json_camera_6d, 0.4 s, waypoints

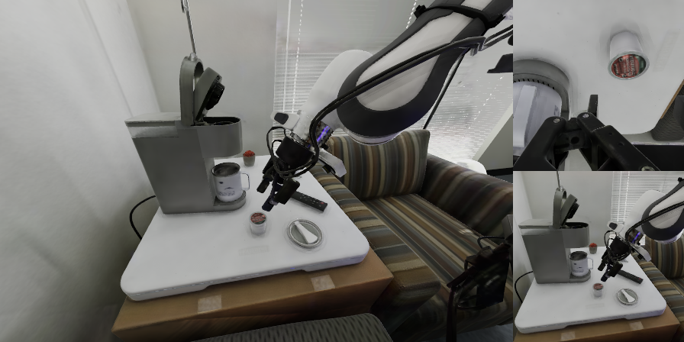R 17 71 411, -50 81 32, 16 45 -88, 73. Camera 375, -2 -86 -50
{"arm": {"position": [0.017, 0.071, 0.411], "rotation": [0.854, 0.386, 0.349, 0.159, 0.446, -0.881], "gripper": 0.073}}

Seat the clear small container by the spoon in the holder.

{"arm": {"position": [0.004, 0.131, 0.439], "rotation": [0.831, 0.373, 0.413, 0.203, 0.487, -0.849], "gripper": 0.072}}
